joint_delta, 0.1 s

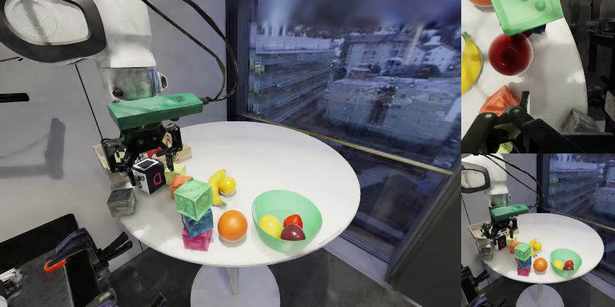R joints -16 -23 8 -156 4 132 -98, 366 -57 159, -2 -1 -100, -100 4 2, 79. Camera 255 -418 399, 60 63 -48, 72 -69 -1

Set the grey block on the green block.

R522475548447545538632501
